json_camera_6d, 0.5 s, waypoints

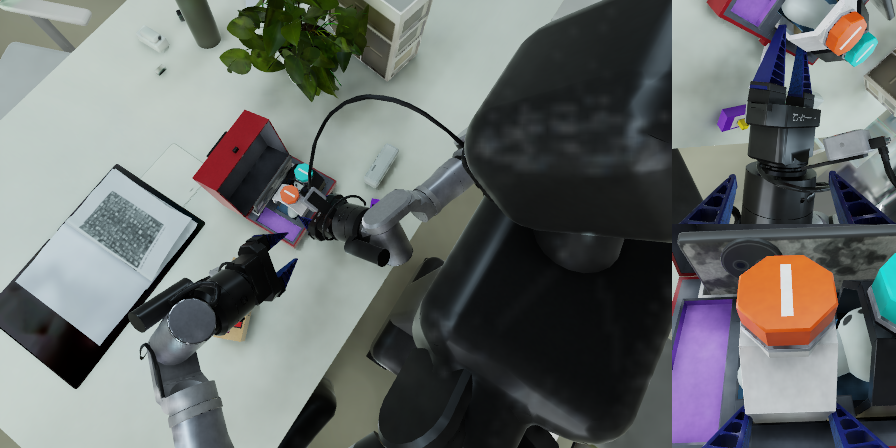R -76 -37 922, -67 -23 70, 52 -82 23, 48. L -100 51 745, 43 -41 80, -28 -91 -31, 60. Camera 918, 0 -27 -96
{"right": {"position": [-0.076, -0.037, 0.922], "rotation": [-0.523, -0.522, -0.673, 0.522, -0.821, 0.232], "gripper": 0.048}, "left": {"position": [-0.100, 0.051, 0.745], "rotation": [-0.858, 0.092, 0.506, -0.282, -0.907, -0.312], "gripper": 0.060}}

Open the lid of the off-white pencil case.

{"right": {"position": [-0.074, -0.036, 0.923], "rotation": [-0.523, -0.524, -0.672, 0.523, -0.820, 0.232], "gripper": 0.063}, "left": {"position": [-0.099, 0.051, 0.745], "rotation": [-0.859, 0.083, 0.506, -0.272, -0.910, -0.314], "gripper": 0.060}}
